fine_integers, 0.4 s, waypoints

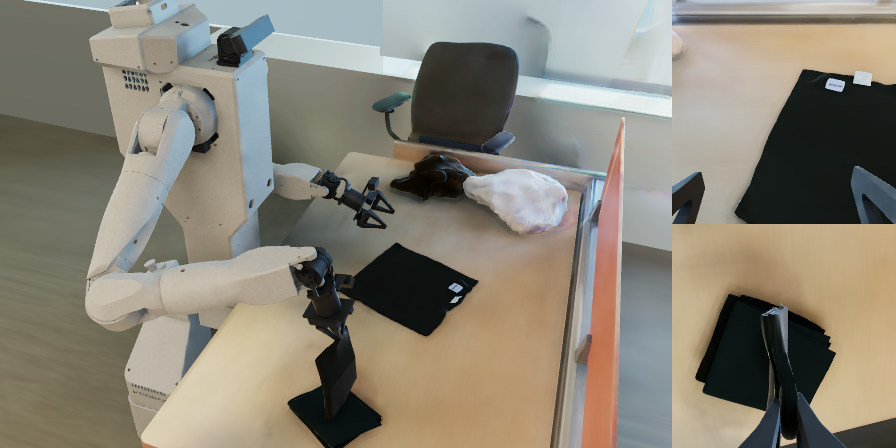R 504 -402 224, 23 12 -97, 97 -10 22, 9. L 449 231 131, 93 -3 -37, -3 -100 0, 89. Camera 862 -1466 1298, -27 78 -56, 95 32 0
50450,-40242,22414,22449,20613,3876,921,44865,23132,13114,25871,-400,17554,8936

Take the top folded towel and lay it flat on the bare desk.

50839,-36002,25622,20653,22588,4889,0,44632,20311,13547,25025,-1724,17990,8936
